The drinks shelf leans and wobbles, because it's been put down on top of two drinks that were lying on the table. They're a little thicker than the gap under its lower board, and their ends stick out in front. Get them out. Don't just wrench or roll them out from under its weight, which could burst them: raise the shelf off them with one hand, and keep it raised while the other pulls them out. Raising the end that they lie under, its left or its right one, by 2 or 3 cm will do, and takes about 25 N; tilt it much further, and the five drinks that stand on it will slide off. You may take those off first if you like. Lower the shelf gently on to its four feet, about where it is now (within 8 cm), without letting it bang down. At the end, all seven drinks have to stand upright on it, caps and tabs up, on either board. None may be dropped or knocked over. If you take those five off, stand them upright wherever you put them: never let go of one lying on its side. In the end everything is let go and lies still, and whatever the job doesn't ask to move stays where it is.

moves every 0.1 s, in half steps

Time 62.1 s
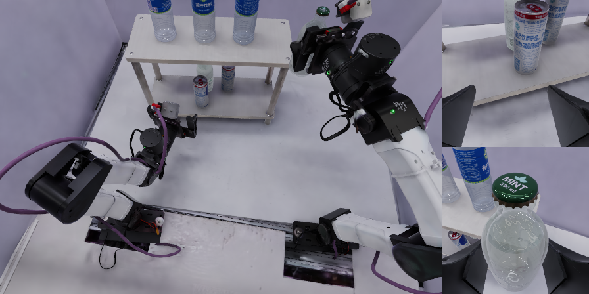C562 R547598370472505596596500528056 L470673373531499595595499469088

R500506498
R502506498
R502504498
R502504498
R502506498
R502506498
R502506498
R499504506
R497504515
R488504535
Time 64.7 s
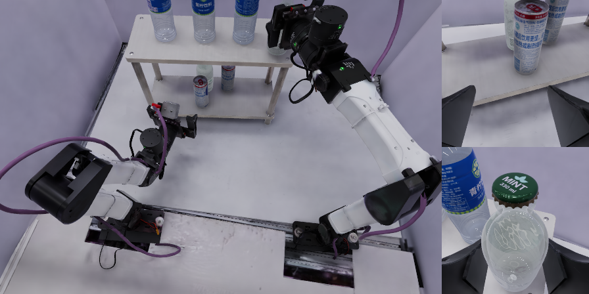C562 R537606396471507596596499529056 L470673373531499595595499469088

R497510517
R499518515
R501522514
R500526512
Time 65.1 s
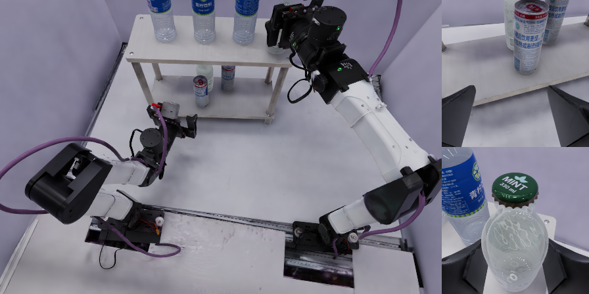C562 R537606397471505596596500529056 L470673373531499595595499469088

R500522510
R502516510
R502510510
R502510508
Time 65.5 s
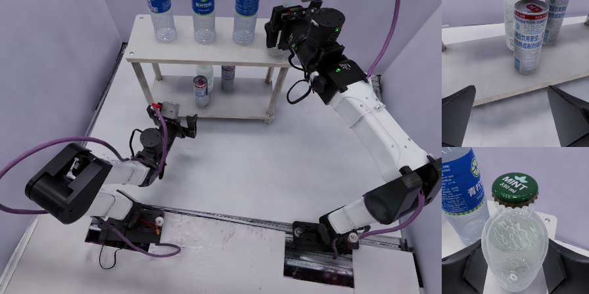C562 R537607397471505596596500529056 L470673373531499595595499469088

R502512508
R502512508
R501510506
R501506506
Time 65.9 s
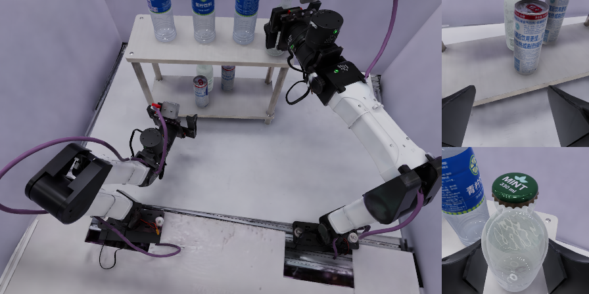C562 R536608398471505596596500529056 L470673373531499595595499469088

R503504504
R503504504
R502504502
hold
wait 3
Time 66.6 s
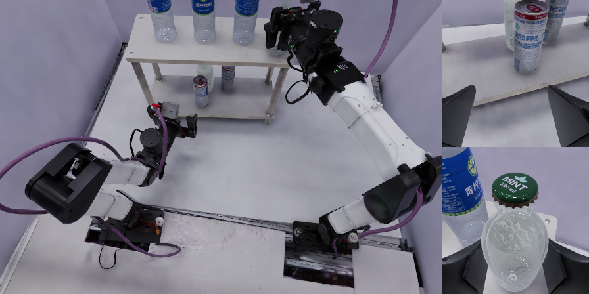C562 R536608398471504596596500529056 L470673373531499595595499469088

R500502500498500500533
R500502500498500500533
R500506500498500498529
R504530497487500494500
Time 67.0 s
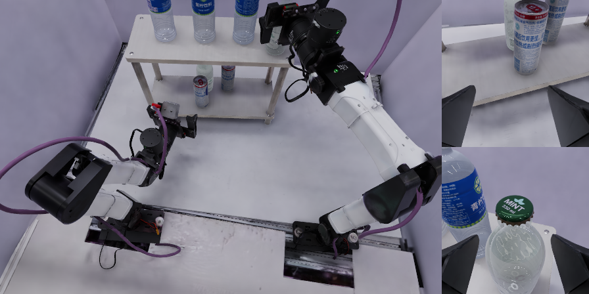C562 R536603399471497596596501529088 L470673373531499595595499469088

R503540495482500493500
R503542495482500493500
R501540496484500493500
R504534487484500493500
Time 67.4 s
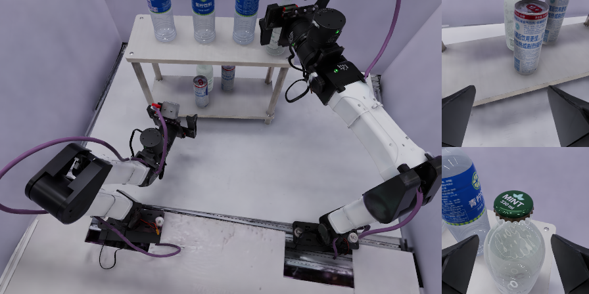C562 R536605399471500596596500529088 L470673373531499595595499469088

R506528480487500494500
R511518461491500496500
R516506444493500497500
R520504425
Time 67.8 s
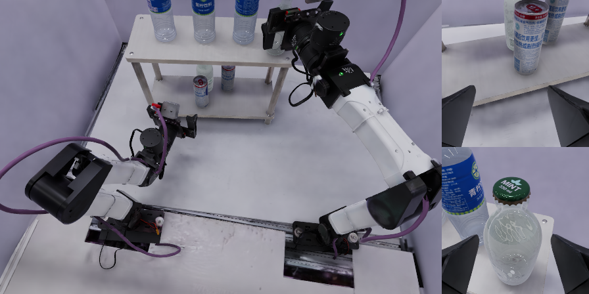C562 R538605394472502596596500528088 L470673373531499595595499469088

R522508424493500497500
R516520434491500498500
R504532458489500496500
R498542470487498494500
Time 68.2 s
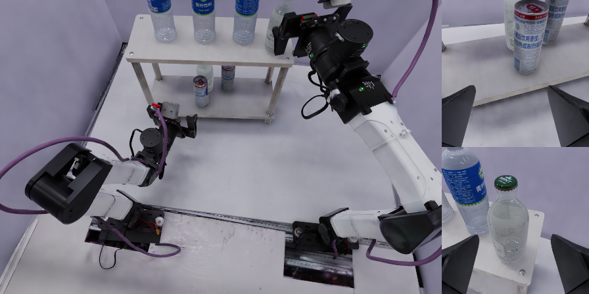C562 R543599384473498596596500527088 L470673373531499595595499469088

R495546474487498494500
R495548473487498494500
R496538470489498496500
R495532473491498496500
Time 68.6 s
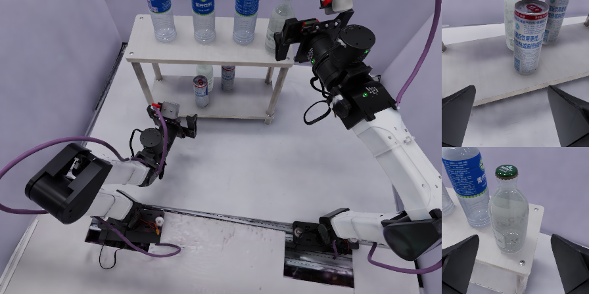C562 R544601382473500596596500527088 L470673373531499595595499469088

R494532481489498496500
R493538483489498496500
R493540483487498496500
R494538479489498496500
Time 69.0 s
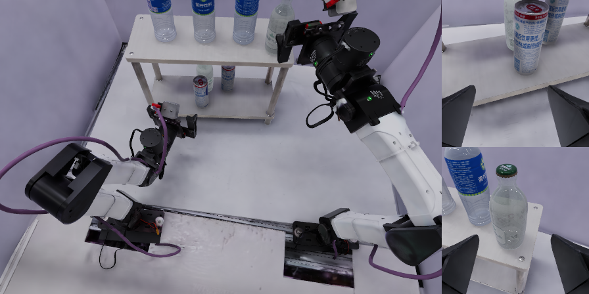C562 R544600379473500596596500527088 L470673373531499595595499469088

R492536481489498496500
R491536487489498496500
R489538494489498496500
R489542498489498496500
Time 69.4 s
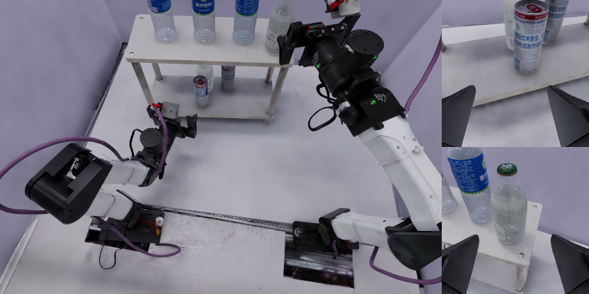C562 R545599377473499596596500527088 L470673373531499595595499469088

R487540498489498496500
R487540498489498496500
R489536498491498496500
R494524499493498497500
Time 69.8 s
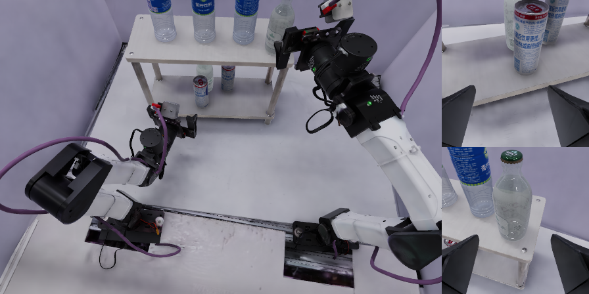C562 R544603377472503596596499528088 L470673373531499595595499469088

R498512500
hold
hold
hold
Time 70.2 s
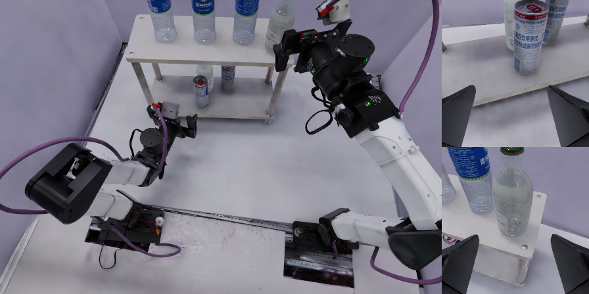C562 R544605377472505596596499528088 L470673373531499595595499469088

hold
hold
hold
hold
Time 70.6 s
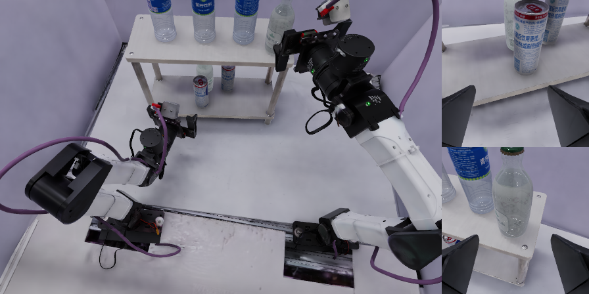C562 R544605377472505596596499528088 L470673373531499595595499469088

hold
hold
hold
hold
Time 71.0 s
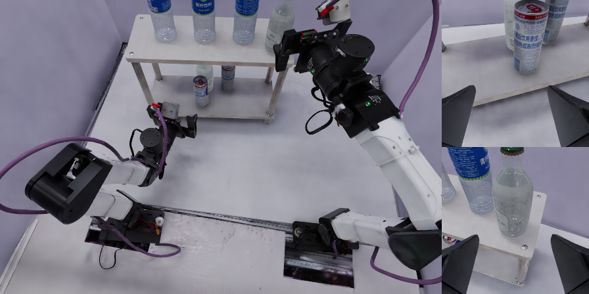C562 R544605377472505596596499528088 L470673373531499595595499469088

hold
hold
hold
hold
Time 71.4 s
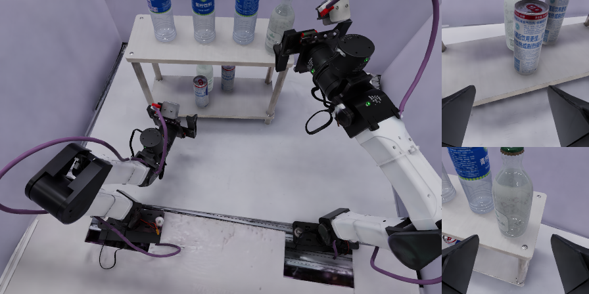C562 R544605377472505596596499528088 L470673373531499595595499469088

done
